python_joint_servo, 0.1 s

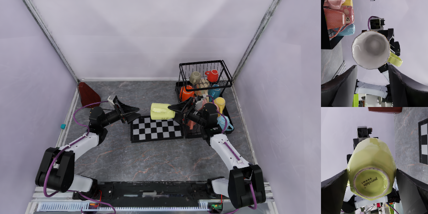R joints 10 76 45 18 -42 81, 335 -97 256, 58 80 -16, -9 -13 -99, 75. L joints -13 86 40 45 47 -91, 338 76 247, 50 -87 0, 3 1 100, 48. Camera -94 -40 981, 53 0 -85, 0 -100 0
right.servo_j([0.180, 1.327, 0.788, 0.315, -0.731, 1.412])
right.gripper.move(0.075)
left.servo_j([-0.233, 1.497, 0.706, 0.780, 0.817, -1.584])
left.gripper.move(0.048)

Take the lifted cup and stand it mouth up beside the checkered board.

right.servo_j([0.212, 1.327, 0.771, 0.517, -0.728, 1.525])
right.gripper.move(0.054)
